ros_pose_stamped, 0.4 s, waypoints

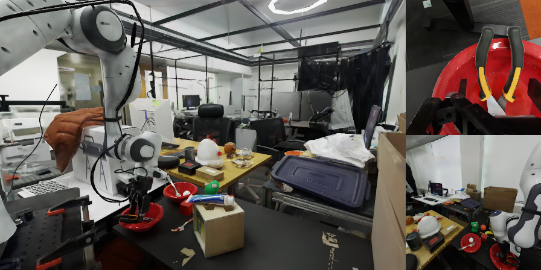R 369 169 51, -33 -14 -93, -11 99 -10, 75. Camera 205 -571 519, 55 82 -19, 83 -56 -2
pose: {position: {x: 0.3689, y: 0.1695, z: 0.0511}, orientation: {x: 0.045, y: -0.982, z: 0.061, w: 0.172}}
gripper: {position: 0.0749}

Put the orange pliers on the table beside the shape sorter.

pose: {position: {x: 0.3698, y: 0.1699, z: 0.0512}, orientation: {x: 0.045, y: -0.982, z: 0.061, w: 0.171}}
gripper: {position: 0.0355}
